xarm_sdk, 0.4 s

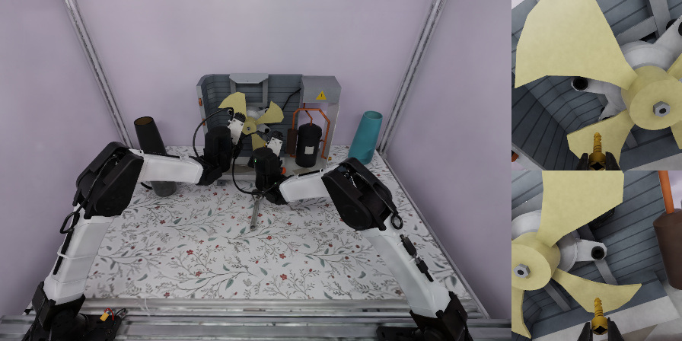R 545 -37 154, 100 0 -6, -2 -91 -41, 13. L 562 87 213, 100 -2 -5, -4 -88 -48, 13. Camera -176 -38 661, 77 4 -64, 4 -100 -1
right.set_servo_cartesian([545.1, -37.2, 153.8, -97.9, -65.8, -82.5])
right.set_gripper_position(114)
left.set_servo_cartesian([561.5, 86.7, 213.1, -96.0, -61.3, -85.8])
left.set_gripper_position(115)

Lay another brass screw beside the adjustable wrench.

right.set_servo_cartesian([502.5, -52.7, 143.3, -112.1, -70.4, -62.5])
right.set_gripper_position(76)
left.set_servo_cartesian([508.3, 87.1, 202.0, -111.6, -67.0, -75.6])
left.set_gripper_position(84)
